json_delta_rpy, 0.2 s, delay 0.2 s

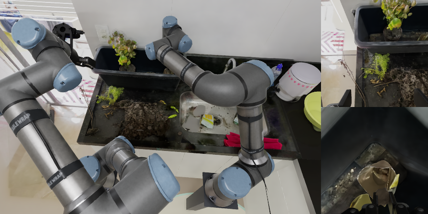R 675 -5 170, 2 -2 -100, -72 -69 0, 18. L 372 359 443, 50 2 -86, -2 -100 -3, 88. Camera -159 -3 993, 54 3 -84, 7 -100 1

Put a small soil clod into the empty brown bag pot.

{"right": {"position": {"x": -0.4, "y": -0.1, "z": 0.8}, "grip": 0.10}}
